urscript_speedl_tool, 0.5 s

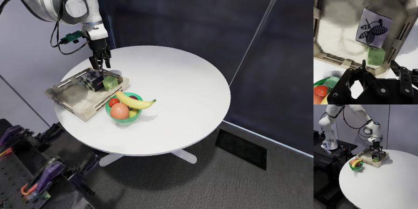R -253 345 580, -1 100 1, 19 0 98, 66. Camera 458, 1 71 70, 100 -1 0

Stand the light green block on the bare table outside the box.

speedl(in_tool([0.001, 0.000, 0.001, 0.00, 0.01, 0.03]), a=5)
rq_move(63)
